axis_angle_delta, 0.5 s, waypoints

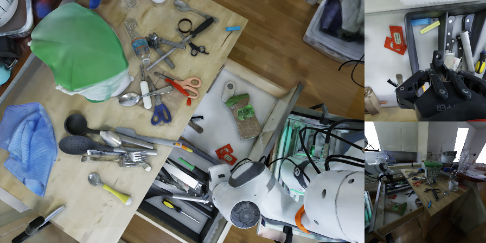R 369 119 -74, 16 -7 -98, 36 93 0, 25. Camera 497 25 754, 3 -12 -99, -97 -26 0

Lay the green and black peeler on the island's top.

position: 3.6 8.5 16.1; rotation: -0.01 0.04 1.00 1.8; gripper: 0.0
